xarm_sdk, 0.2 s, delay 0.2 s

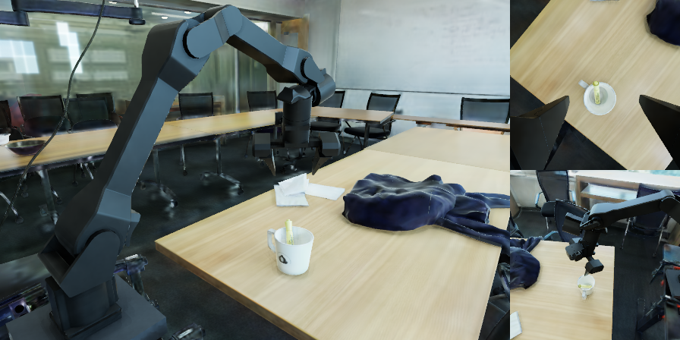R 484 31 250, 28 21 -94, 65 -76 2, 86. Camera -100 -378 472, 71 64 -30, 67 -74 0
arm.set_servo_cartesian([483.6, 30.8, 249.8, 178.9, -20.6, 40.8])
arm.set_gripper_position(850)

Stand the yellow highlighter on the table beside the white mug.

arm.set_servo_cartesian([491.5, 39.2, 173.6, 185.3, -16.7, 50.7])
